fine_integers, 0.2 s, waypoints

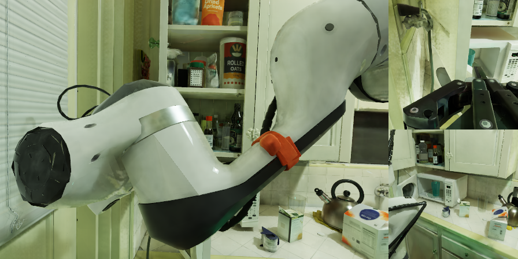R 408 373 405, 82 -54 -19, -54 -84 1, 0. Camera -86 509 516, 91 -42 -5, -41 -91 4
40800,37347,40511,20835,-6074,17230,0

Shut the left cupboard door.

45643,41448,39207,20537,-6317,17198,6
